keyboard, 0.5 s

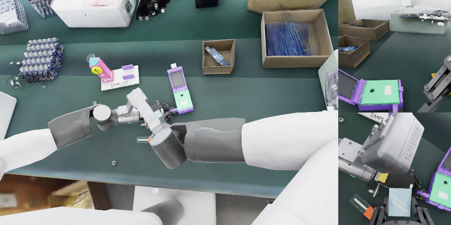R -161 649 215, -30 80 52, 85 -3 52, 41. L -120 721 271, 89 41 19, 21 0 -98, 10. Camera 737, -17 92 34, 98 18 0

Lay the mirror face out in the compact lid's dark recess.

R> d29 r2 w63 i10 e7 j6 x12 L> x10
